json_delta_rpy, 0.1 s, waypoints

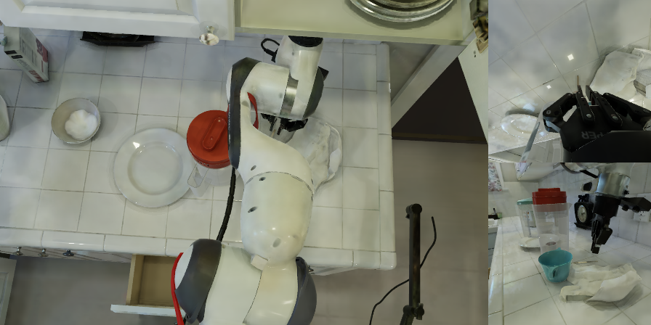R 638 -199 272, -19 9 -98, -47 -88 1, 17. Camera 229 -123 1378, 27 0 -96, 2 -100 0

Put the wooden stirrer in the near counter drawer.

{"arm": {"position": {"x": 3.1, "y": 4.3, "z": -14.6}, "rotation": {"roll": 0.5, "pitch": 0.2, "yaw": -0.8}}}
